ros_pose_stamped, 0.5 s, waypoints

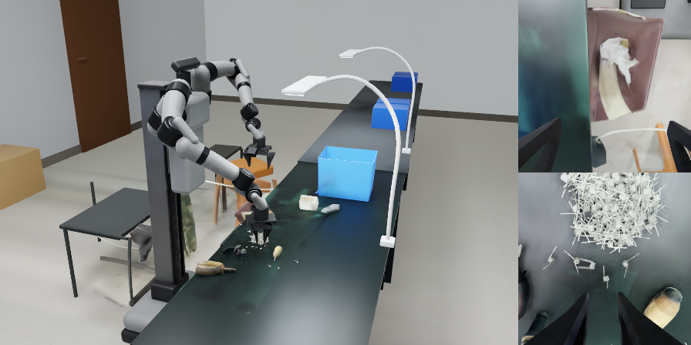R 418 -279 40, -1 0 -100, 87 49 -1, 23. L 238 202 146, -1 0 -100, -100 0 1, 89. Camera 909 -1657 833, -32 88 -34, 94 34 0
right_pose: {position: {x: 0.4175, y: -0.2792, z: 0.0395}, orientation: {x: -0.503, y: -0.864, z: 0.002, w: 0.006}}
right_gripper: {position: 0.0235}
left_pose: {position: {x: 0.2383, y: 0.2022, z: 0.1460}, orientation: {x: 0.708, y: -0.706, z: -0.002, w: 0.003}}
left_gripper: {position: 0.0894}

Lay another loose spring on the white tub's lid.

right_pose: {position: {x: 0.4186, y: -0.2746, z: 0.0285}, orientation: {x: -0.497, y: -0.868, z: -0.005, w: 0.000}}
right_gripper: {position: 0.0178}
left_pose: {position: {x: 0.2382, y: 0.2023, z: 0.1460}, orientation: {x: 0.707, y: -0.708, z: -0.003, w: 0.003}}
